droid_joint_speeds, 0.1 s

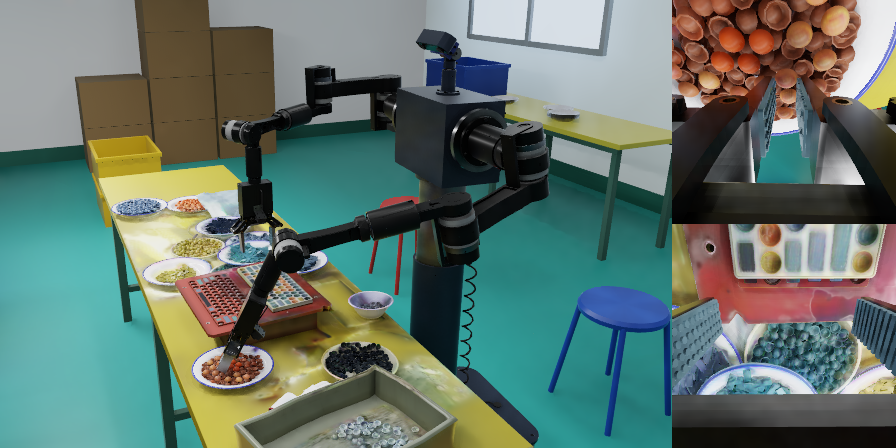R joints -2 91 -34 89 89 -61, 530 -145 144, 0 -1 -100, 99 12 0, 83. L joints 13 74 -28 86 -51 13, 720 296 48, 41 -17 -90, 37 93 0, 14. Camera 945 1677 899, -32 -88 -34, -94 34 0

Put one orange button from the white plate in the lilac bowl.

[0.00, 0.00, 0.00, 0.00, 0.00, 0.00, 0.00, -0.10, -0.10, -0.16, 0.04, -0.09, -0.09, 0.88]
